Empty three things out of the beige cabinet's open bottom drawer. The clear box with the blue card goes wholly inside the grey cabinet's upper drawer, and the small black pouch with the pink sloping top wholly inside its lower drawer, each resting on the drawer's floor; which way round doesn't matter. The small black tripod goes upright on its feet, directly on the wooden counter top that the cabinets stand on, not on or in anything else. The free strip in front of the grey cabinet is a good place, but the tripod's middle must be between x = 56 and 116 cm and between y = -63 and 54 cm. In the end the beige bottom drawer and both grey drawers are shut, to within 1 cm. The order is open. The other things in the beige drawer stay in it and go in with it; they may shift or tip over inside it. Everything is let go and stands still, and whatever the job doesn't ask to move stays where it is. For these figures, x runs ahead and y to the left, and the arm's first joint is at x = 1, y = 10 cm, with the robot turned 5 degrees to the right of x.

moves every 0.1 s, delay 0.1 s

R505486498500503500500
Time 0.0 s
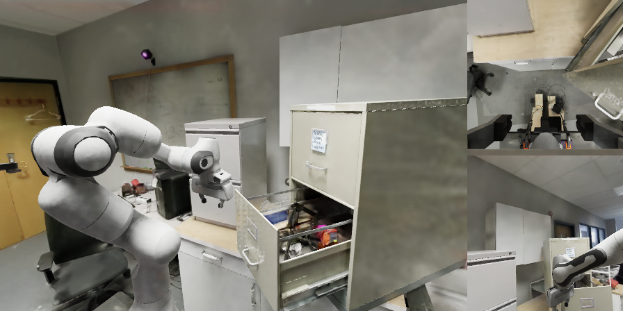C513 R473606464498600502584502446078e411521366

R511471496500506500500
R517454493499510500500
R519448492499512500500
R530457490499514500483
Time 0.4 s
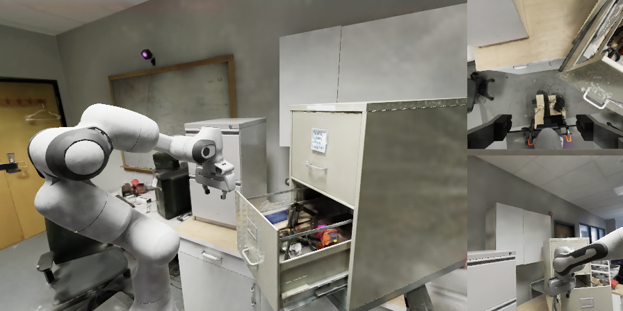C513 R479592463499600502577502437078e409522366

R540466486499516500483
R542486486498515500500
R536496490498512500508
R531502490499511500500
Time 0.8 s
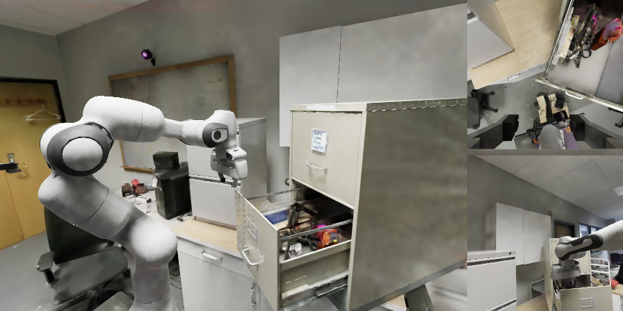C513 R494581457500600501562501421061e410520371

R522500493500508500500
R523499492500508500500
R527500492499510500500
R537501488499511500500
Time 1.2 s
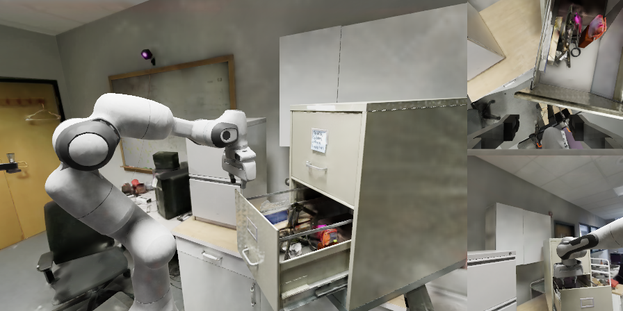C513 R504581454500600501550501413060e413518376

R525500493499507500500
R516511496499506499500
R512520495500506499500
R516525493500505500500
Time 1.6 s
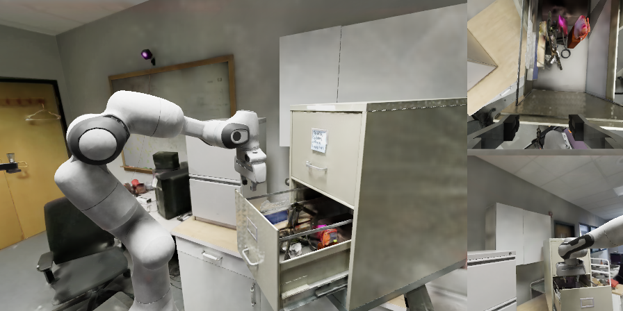C513 R514583450500600500539500408060e417516380

R513517495500504500500
R505511499
R500512500
R498513500
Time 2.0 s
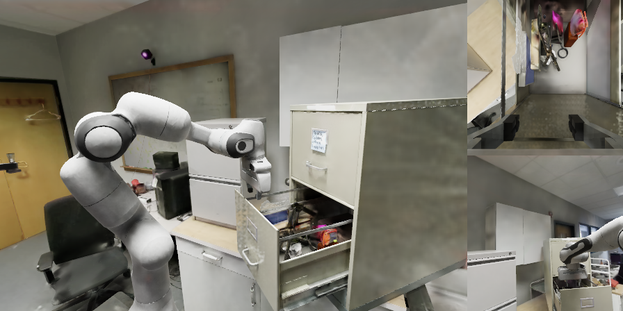C513 R518590449500600500535500406060e420515383

R500510500
R500507500
R500508500
R500508499
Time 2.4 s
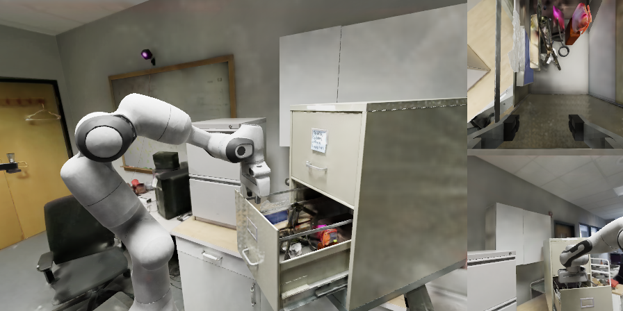C513 R517595449500600500535500406060e420515383

R500508499
R501505500
R501503500
hold
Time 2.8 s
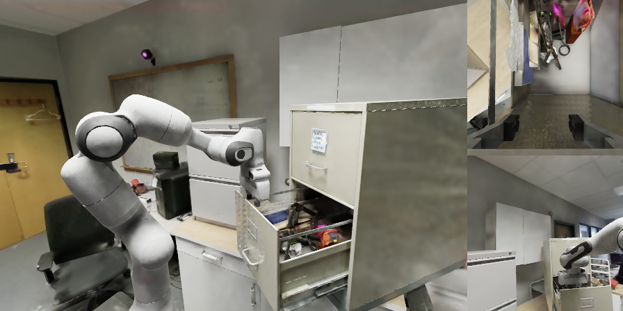C513 R517597448500600500535500406060e420515383

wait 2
R495500498
R489499496
R486499496
R488499496
R489501496
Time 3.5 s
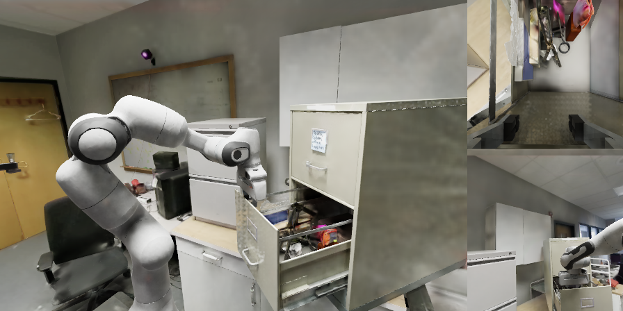C513 R513597447500600500535500406060e417516380

R486500495
R475499491
R464499487
R470499489
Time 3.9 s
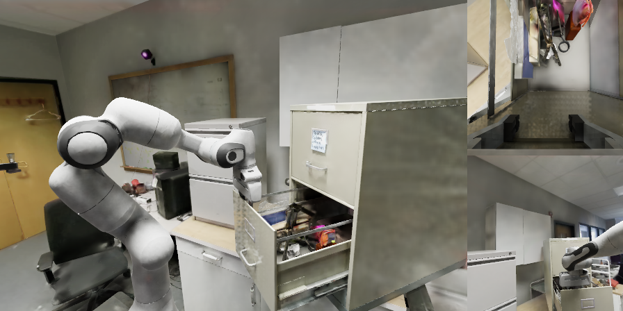C513 R508597445501600501535500406060e413518377

R471499490
R472500490
R500500500
R500500500
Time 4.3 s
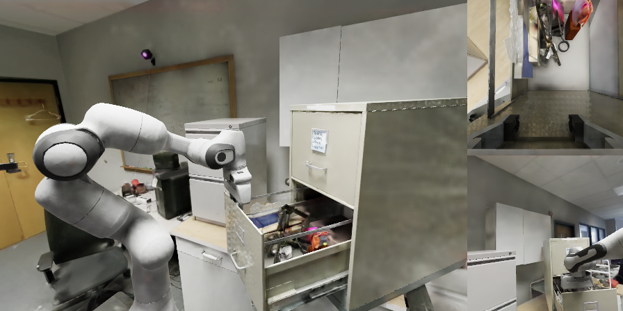C513 R499596442501600501535500406060e406521371

R511500504
R506501503
Re500500500
hold
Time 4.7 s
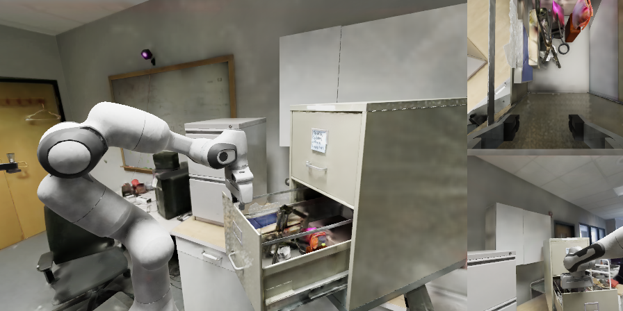C513 R502597443500600500535500406060e407520372

hold
R496500500
R493500500
R490500499
R491500498
R492500498
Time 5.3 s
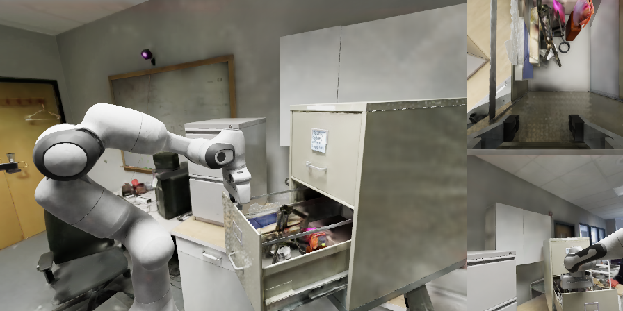C513 R499597442500600500535500406060e405521371

R492500498
R489500497
R484500495
R480500494
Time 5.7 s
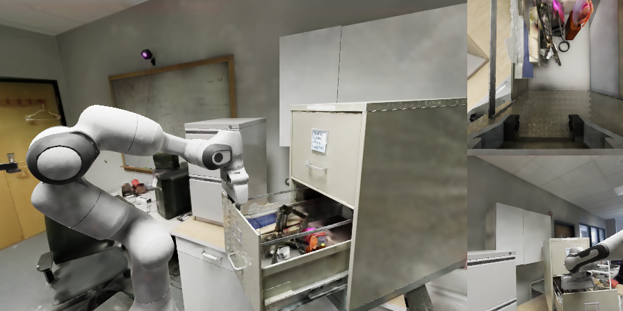C513 R497597441501600501535500406060e402523369

R478500493
R477501493
R475501492
R473501491
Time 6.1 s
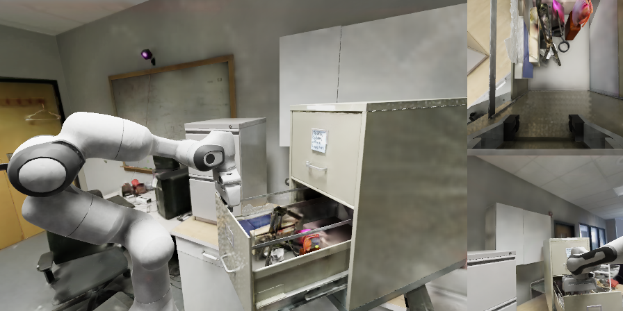C513 R490596439501600501535500406060e396528364

R473501491
R475501492
R478501493
R482501495
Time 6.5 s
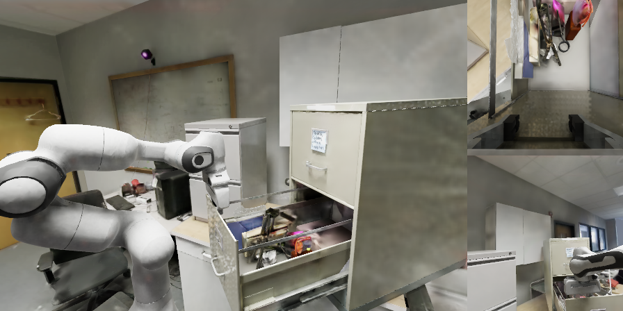C513 R481596435501600501535500406060e389535358

R485501496
R498496500
R509492504
R523483509
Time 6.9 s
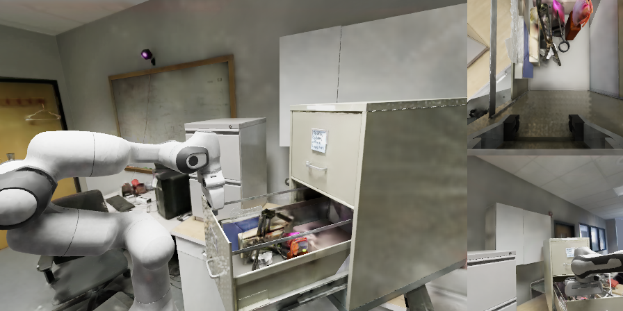C513 R478596434501600501535500406060e387538356

R531479511
R531479511
R527481509
R514490504
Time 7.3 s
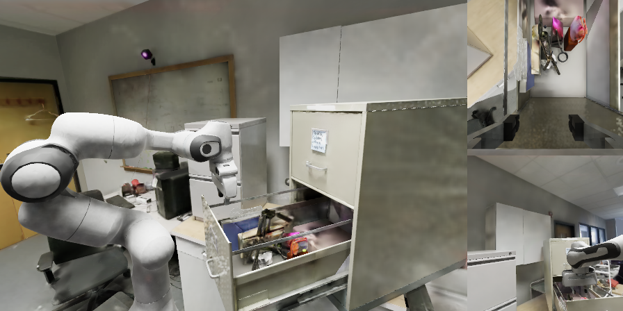C513 R490588439500600501535500406060e395529363

R504497501
R498502499
hold
hold
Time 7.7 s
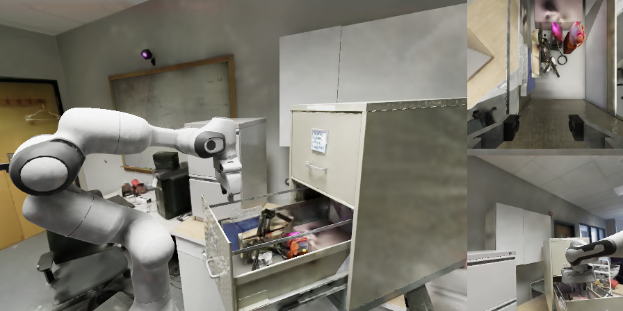C513 R492586439500600500535500406060e398527365

hold
R501501501501499499500e499501500
R503503504503497499500e500500501
R507506507505493499500e502498503
R511508510507490500500e505495506
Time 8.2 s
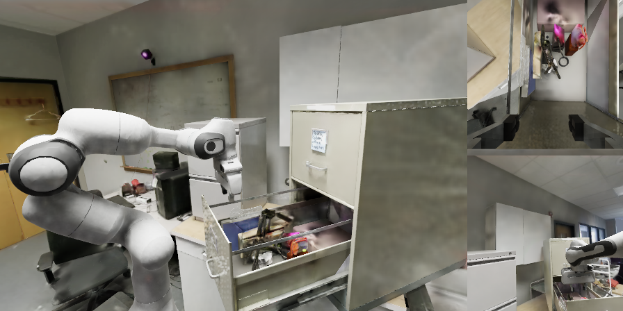C513 R493587441501600503538502408060e398526365

R516510512509488499500e508493509
R518511513510486498500e509492510
R520513512510486496500e509492510
R522513510510486495500e510492511
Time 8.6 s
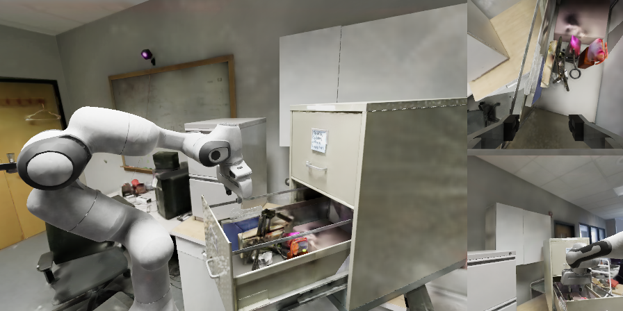C513 R499591446502599516555512418060e401524368

R525514508511486493500e511492512
R526513505510486492500e511492512
R526513502509487490500e512493511
R526513499507489490500e512493510
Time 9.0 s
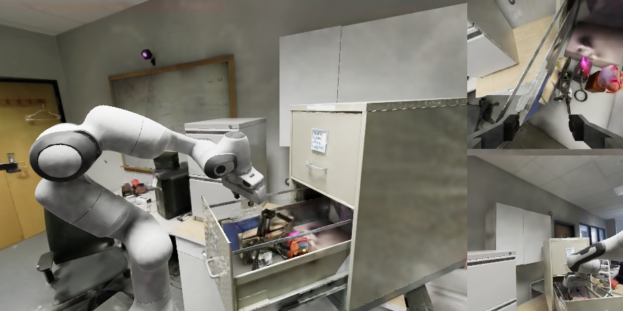C513 R509596448509595531573515433060e405521372

R525513495505491490500e512494510
R523512493504492490500e511494509
R519509493503494490500e509496507
R515508493502495492500e507497506
